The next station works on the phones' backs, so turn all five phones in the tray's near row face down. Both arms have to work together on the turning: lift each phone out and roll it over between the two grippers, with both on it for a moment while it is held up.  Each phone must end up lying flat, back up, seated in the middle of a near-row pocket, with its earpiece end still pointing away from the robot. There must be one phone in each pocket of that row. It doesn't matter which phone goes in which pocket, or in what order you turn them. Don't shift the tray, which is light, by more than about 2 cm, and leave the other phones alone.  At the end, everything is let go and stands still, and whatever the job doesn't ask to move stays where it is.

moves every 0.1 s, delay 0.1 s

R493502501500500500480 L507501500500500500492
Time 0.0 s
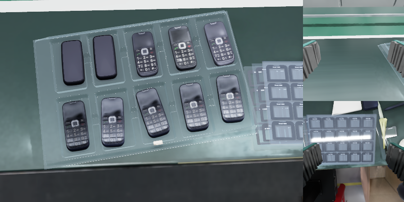C568 R618709351500597524600501498080e635686289 L388706328500537593600500500080e391683187

R485506501500500500480 L517498501501500499492
R469512502501500500489 L535500500
R455517504503499500500 L549501500
R446522505504498501500 L558503500e549496499
R441524505505497501500 L562504500e547492499
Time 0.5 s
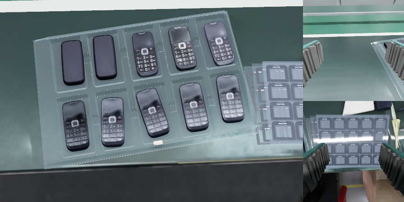C568 R600716353500596528600500500061e626689288 L407710327500538592600500500074e405683187

R441526505505496501500e471510487 L563504499
R442528505506496501500e474509485 L563504500
R444531504506497500500 L563505500e501509513
R446533504506497501500 L562504500e501511518
R449538503505497501500 L562505500503506502500
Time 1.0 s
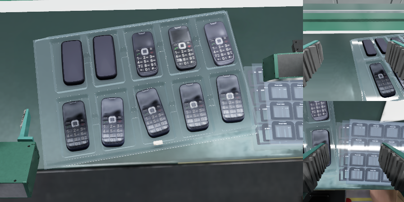C568 R569731356497592538600501507061e610693281 L440715327500538592600500500074e414684192

R452542502503498501500 L563506500504510502500
R466538501 L563507500505513502500
R478534500501499500500 L564507500505517503500e480521534
R488524499 L563507500506519504500e474524542
R496516499 L563509500507520504500
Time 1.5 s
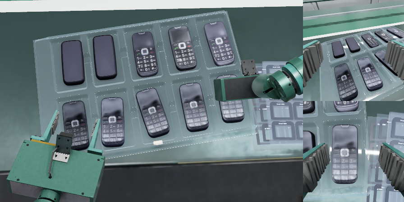C568 R553750357496591541599500510061e601695275 L473722327522532592596508474074e411692206

R499509499 L564509499507521504500
R500503499 L564509499506520504500
L562510499505516503500e504511548
L562509499505514502500e509508550
L550506500504510501500
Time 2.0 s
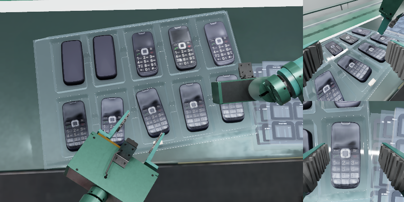C568 R553751357496591541599500510061e600695274 L505731327549528583582519446074e409698226

L541503499502506500500
L530499498501503499500
L520498498
L512496499e504500512
L507495499e499500510
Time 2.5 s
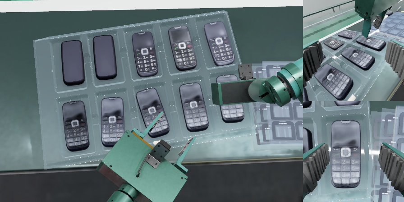C568 R553752357496591541599500510061e600695274 L517734327552527581579521442074e415698236

L504495499
L505495499
L505495498
L505494498
L503497499
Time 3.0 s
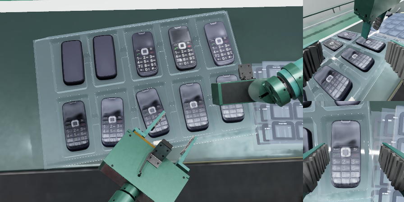C568 R553752357496591541599500510061e600695274 L517734328552527581579520442074e415698238

L502498499
hold
hold
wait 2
R494506501
R489512503
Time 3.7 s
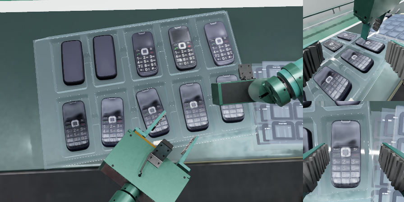C568 R552753357496591541600500510061e600695273 L517733328552526581579520442074e415698238

R492516502
R496518501
R498514501
R499509500
R500504500
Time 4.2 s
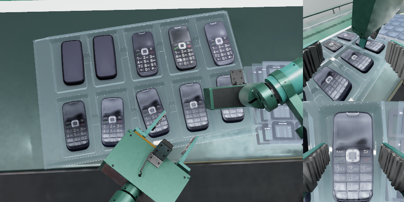C568 R549760358496591541600500510061e598695273 L517733328553526581579520442074e415698238

hold
hold
hold
R500500500500501500482
R500501500500501500482
R499498500500500500489
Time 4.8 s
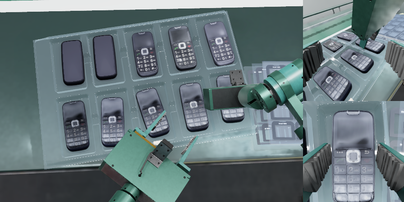C568 R549761358496591541600500509054e597695273 L517733328553526581579520442074e415698238

R500494500500500500489
R501487500500500500489 Le497501510
R500481500 Le496501511
R494474495497511505490
R488467491494522509490
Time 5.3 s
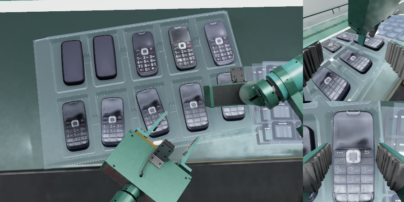C568 R549753356496592539600503503054e593694273 L518733328553526581579520442074e414698240

R482472487491530511490 L501501500
R476478484490535514490 L502502501
R473482482491532513490 L503503501e500500513
R474483482492528511490e476489502 L505503501e501499515
R480488487495516506490e495495507 L504502502
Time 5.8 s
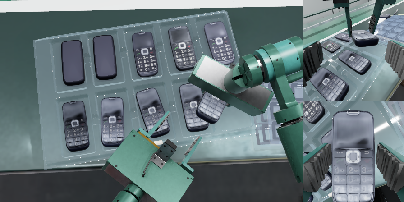C568 R536740347494596526581520445054e577689272 L519734328553526581579520442074e415698242

R488493492498505502490 L502502501
R495497496
Re504501502
Re504501502
hold
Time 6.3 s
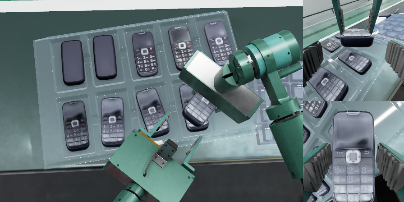C568 R533738345493597525578521441054e575688273 L520734328553526581579520442074e415698244

hold
hold
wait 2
L505502506
L511505512
Re512502508 L515506517
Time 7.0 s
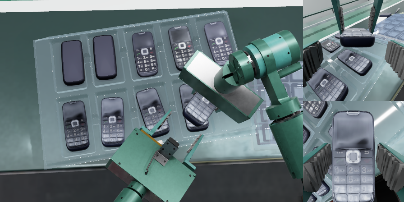C568 R533738345493597525578521441054e576688274 L521736331552526581579520442074e418697247

Re515502511 L517506520
L512504516
L508501510e508495517
L504500504500500500469e503497511
Re510501507 L502499501500501500469
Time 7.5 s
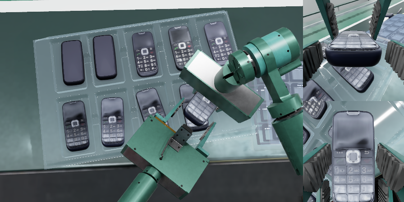C568 R533738345493597525578521441054e579688276 L528737337553526581579519442065e424694255

Re509501506 L500500500500500500478
L500500500500500500489
L500500500500500500490
L500500500500500501490
R500499499500500500524 L500500500501500501490
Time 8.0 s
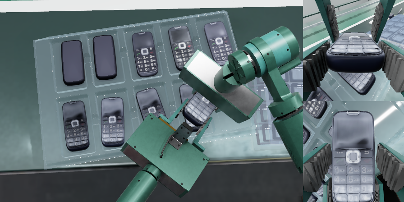C568 R533738345493597525578521441054e580688277 L527737338553526581579520442053e424694256

R500499500500500500525 L499501500502500502490
R500500500500500500517 L500500500508504512490
R500500500500500500505e509500507 L500500500515508522490
Re511500508 L500500500524511534490
L500500500530514543490
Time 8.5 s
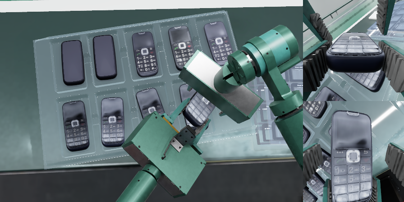C568 R533738345493597525578521441078e582688279 L527738338553526581558558443053e424694257

L501500500531515544490e498498510
L500500500531514544490e498498512
L499500501531514544490
Re510500508 L500500500531515544490
Re510499508 L500500501531514544490
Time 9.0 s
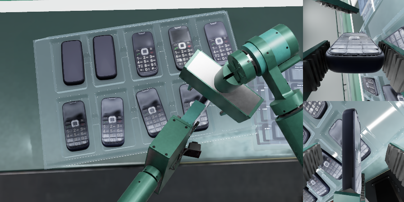C568 R533738345493597525578521441078e583688280 L527738337553527580470595489053e423694260

L500499501531514543490
L500499500531515544490
L499500500531514544490
L500500500531514544490
L500500500531514544490
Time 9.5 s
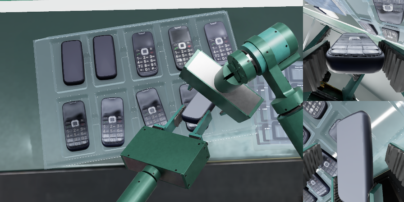C568 R533738345493597525578521441078e585688282 L527738337553527580416525547053e423693262

Re507499506 L500500500523511533490
Re508499506 L500500501516508523490e499498509
L500500501508504512490e500498508
hold
hold
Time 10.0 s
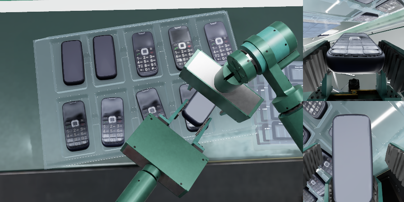C568 R533738345493597525578521441078e586688283 L527738337553527580421481559053e422693264

hold
hold
hold
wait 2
R499503501501499500500
R498507502501498501500
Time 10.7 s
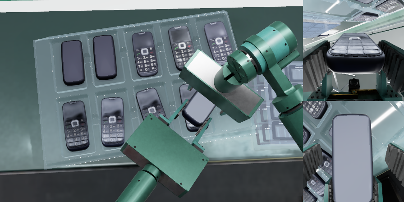C568 R533738346493596525578521441078e586688283 L527738337553527580422480559053e422693264

R499505502500499500465
R500501501500500500465
R499499500500499500474
R500500500500499500486
R500500500500500500489
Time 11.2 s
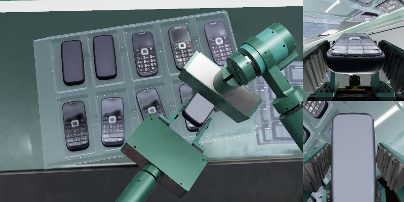C568 R533740346493596526579521442054e587688283 L527738337553527580422480559053e422693264

R500500500500500500489
R500500500500500500489
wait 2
L500500499500500500520
L499500499500500500520
L495498493500500499513
L491496487
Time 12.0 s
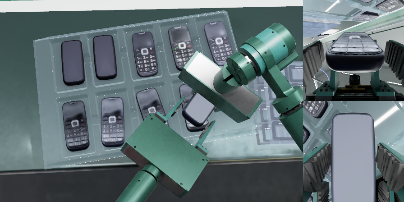C568 R533740346493596525579521442054e588688284 L527736337553526580421481559072e419694263

R505502504 L475494480
R510503507501499500490 L460492474
R520506513504485495490e526501510 L449497481e446509493
R528510518507472490490e539501514 L443502489e444504497
R529512518510467487490 L458501495
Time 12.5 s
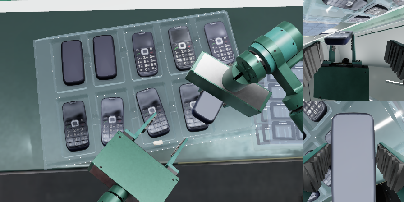C568 R541743351494595529591517462054e596688286 L506733326554526580421481559072e401697259

R525513516511464487490 L475501498
R519520512509468488490 L489500499
R514528508508472489490 L497500499
R506523503504485495490
R502516500501497499490
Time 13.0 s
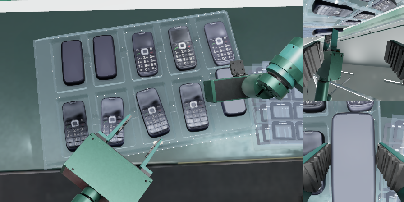C568 R549753357493591540599500517054e612688290 L499734326553526581421480558072e391698258

R501508500
R500502500
hold
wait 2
R499506501
R499512502
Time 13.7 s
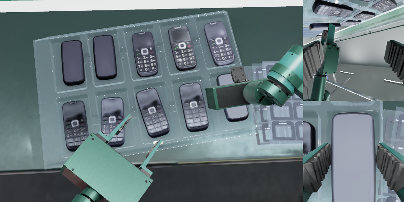C568 R549756357493591541599500517054e613688289 L499733326553526581421480558072e391698258

R499513502
R500512501
R500508500
R500505499
R500503500500500500514
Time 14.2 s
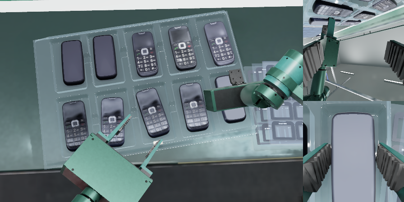C568 R549761358493591541599500517054e612689288 L499733326553526581421480558072e391698258

R500502500500500500507
hold
hold
hold
hold
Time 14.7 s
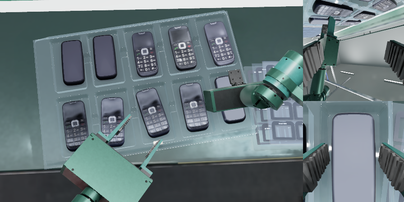C568 R549762358493591541599500517061e612689289 L499733326553526581421480558072e391698258

R500493500
R500486500
R496472500
R492460499
R470470495500501500500
R450485490
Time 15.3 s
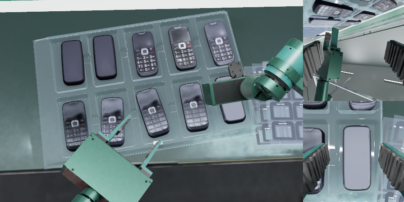C568 R544748358494591541599500516061e608687290 L499733326553526581421480558072e391698258

R454501490
R467513494
R482514497
R493512499e491503493
R498507499e495503494
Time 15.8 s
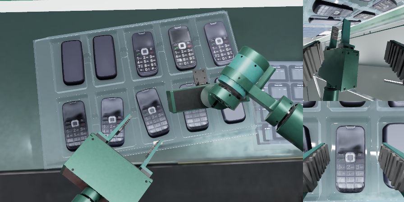C568 R528752354493591541599500516061e594686289 L499733326553526581421480558072e391698258

R499502499
hold
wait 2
R498506500
R496512501
R497514500
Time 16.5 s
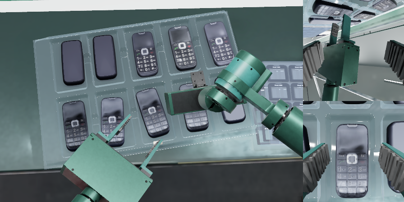C568 R527756354493591541599500516061e593687288 L499733326553526581421480558072e391698258

R499514500
R499511500
R499507500
R500503500
hold
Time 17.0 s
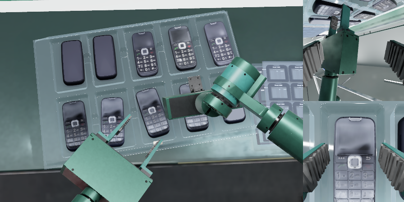C568 R527761354493591541599500517061e591687287 L499733326553526581421480558072e391698258

hold
hold
R500500500500501500482
R500501500500501500482
R500497500500500500489
R500492500500500500489
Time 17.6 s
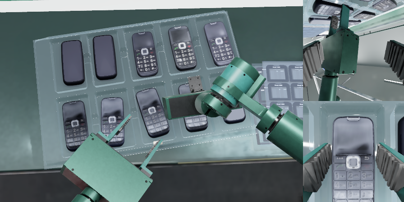C568 R527760354493591541599500516054e591687287 L499733326553526581421480558072e391698258

R500482500500503501490
R500474500499505502490
R498472497494521508490
R496472494490538513490
R491474490488541515490 L509501503
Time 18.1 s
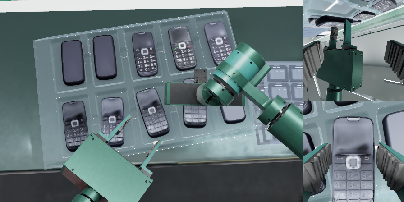C568 R526748352495594535598511483054e587686286 L499733326553526581421480558072e393698259

R489476487488541515490 L518501505
R490482488492527509490 L521500506
R491486490496513505490 L521501505
R495493495499506502490 L512500502
R499499498e503499504 L503499500
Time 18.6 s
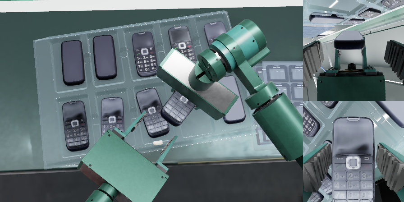C568 R522739347493596526578521442054e576683284 L508734328553526580421480559072e399698260

Re505499505
hold
hold
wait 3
L506502506
L511504512
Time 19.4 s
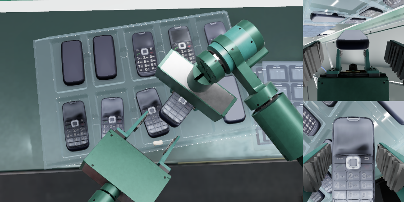C568 R521739346493596526578521442054e577683285 L508735329553527581421480558072e402697261

L514504516
Re507498508 L516505519
Re508498509 L512504514
L508502509
L504501504500500500470
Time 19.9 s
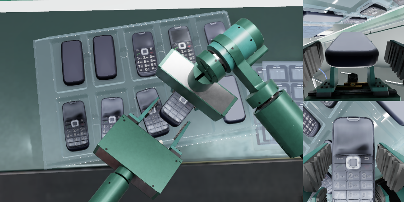C568 R522739347494596526578521441054e579683286 L515737337553527581421480558072e408695265

L501500501500500500470
L500500500500500500479
L500500499500500500489
L500499500500500500490
L500499500500500500490
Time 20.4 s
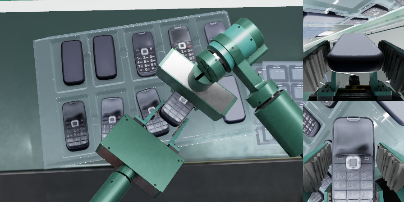C568 R522739346494596526578521441054e579683286 L515737337553527580421480559053e409695265

R499499500500500500525
R499499500500500500525 L501500500499499499490
R500500500500500500517 L500500500491496488490
R500500500500500500505e507498507 L500500500484493477490
Re508498509 L500500500477489466490
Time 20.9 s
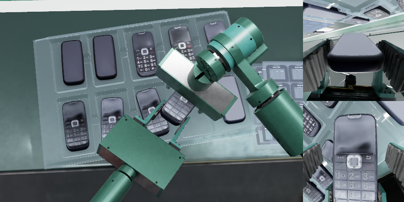C568 R521739346493596525578521441078e579682287 L515737338553526580416503555053e409695265

L500500500470486458490
L500500500469485456490
L500500500469485456490
L500500499469486456490
L500501500469486457490
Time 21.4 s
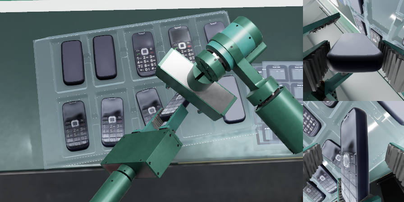C568 R521738347493596526578521441078e580682289 L515736338553526581451587505053e410696261

Re506498507 L500501500469485456490
Re507498507 L500500500469485456490
L500500500469486456490
L500500500469486456490
L500500500469485456490
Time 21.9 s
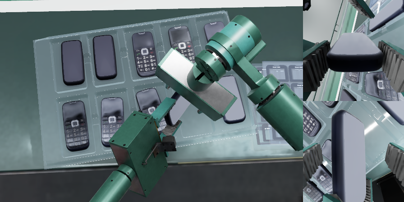C568 R521738346493596526578521441078e582681290 L515737338553525581540576449053e410697258

L500501500469485456490
L500500499476489467490
L500500500484493478490
Re505498505 L500501500492496488490
Re504498505
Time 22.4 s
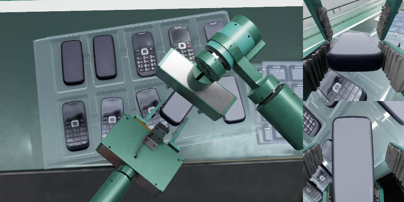C568 R521739346493597525578521441078e582681291 L515737338553526581579520442053e411697256

hold
hold
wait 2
R499502499500499500500
R497505499501498501500
R498504499500499501465
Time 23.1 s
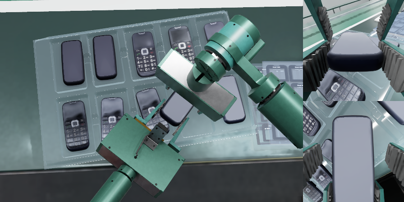C568 R521739347493596526578522442078e583681292 L515737338553526581579520442053e411697256

R500501499500500500465
R500500500500500500474
R500500500500500500486
R500500500500500500489
R500500500500500500489
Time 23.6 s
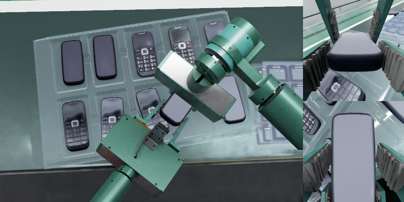C568 R521740346492596526579522442054e583681291 L515737338553526581579520442053e411697256

R500500500500500500490
hold
hold
L500499500500500500520
L500499500500500500520
L496498494500500500513
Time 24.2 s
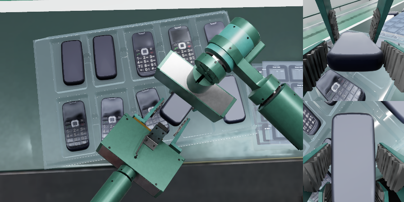C568 R521740346492596526579522442054e584681292 L515737338553526581579520442071e409698255

L492496488
R505504506501496499490 L477495479
R509509511502493497490e511498509 L464494473
R511514513507477491490 L450497477
R511516515511461486490 L441499482
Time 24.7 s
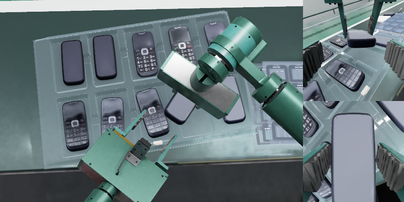C568 R524743350494595530590519460054e588681294 L501733326554525581579519442073e395699247

R509521511512458485490 L442501486
R505524506512458485490 L446503488
R502522502507476491490 L462502493
R502520500502492496490 L477502495
R501510500500497499490 L490500498
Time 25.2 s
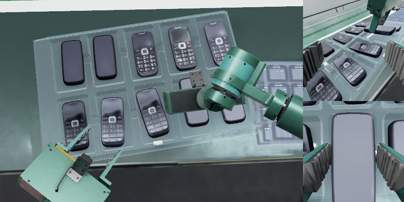C568 R527755353493591541599500516054e596681297 L478734321553526581579520442073e374697241

Re499503496 L498500499
Re498503496
hold
hold
hold
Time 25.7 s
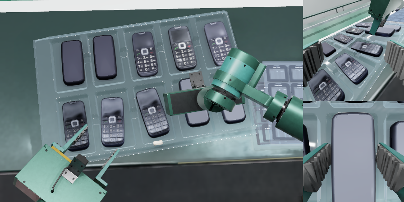C568 R527755354493591541599500517054e596682296 L477734321553525581579520442073e372696241

R499505499
R498511498
R498513498
R499511499
R500507499
R500505499
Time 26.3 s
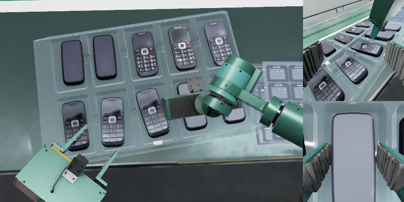C568 R526760353492591541598500517054e595683295 L477734321553525581579520442073e372696241

R499503500500500500514
R500501500500500500507
hold
hold
hold
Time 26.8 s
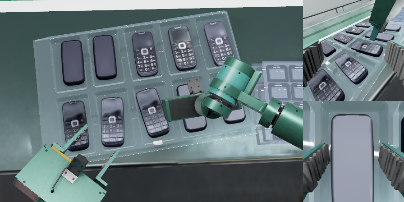C568 R526761353493591541598500517061e595683295 L477734321553525581579520442073e372696241

hold
R500493501
R500487500
R495473499500499500500
R490460499500498500500
R469471497501493500500
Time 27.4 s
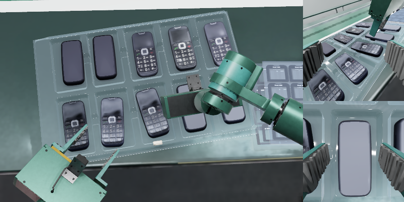C568 R524750352492591540598500518061e592681296 L477734321553526581579520442073e372696241

R448486493501489500500
R453501493500492500500
R465512495500496500500
R482514498
R493512499
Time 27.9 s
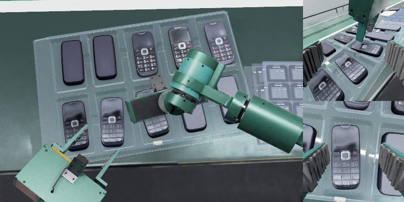C568 R505752349488591539595500530061e580676296 L477734321553526581579520442073e372696241

R497506500
hold
hold
hold
R497506500
R494511500
